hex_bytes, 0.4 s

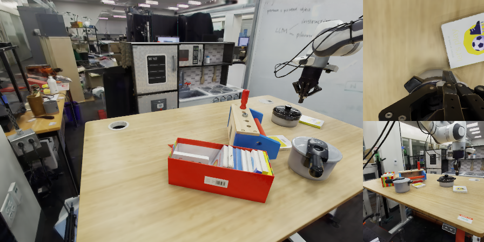R 608 288 831, -1 100 0, 47 1 -88, 0. Camera 392, 1 45 89, 100 -2 0

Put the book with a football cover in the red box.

8387FB87B7F07F37DBFFF
